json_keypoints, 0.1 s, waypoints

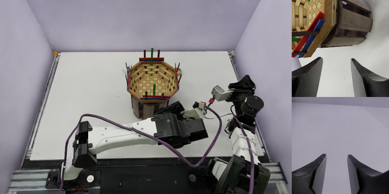R 346 -438 267, 100 -6 -2, 3 3 100, 32. L 193 -97 251, 85 -10 -52, -48 -56 -67, 44. Camera -169 -10 927, 55 -1 -84, -1 -100 1
{"right": {"points": [225.9, -430.8, 270.0, 344.9, -439.0, 241.3, 346.3, -437.5, 292.9]}, "left": {"points": [91.7, -85.1, 313.4, 178.0, -114.9, 229.2, 208.7, -79.1, 272.3]}}

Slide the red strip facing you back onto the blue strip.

{"right": {"points": [226.0, -431.0, 269.3, 345.1, -439.1, 240.9, 346.3, -437.4, 292.6]}, "left": {"points": [80.9, -81.3, 308.7, 171.0, -106.3, 227.0, 199.2, -71.8, 272.3]}}
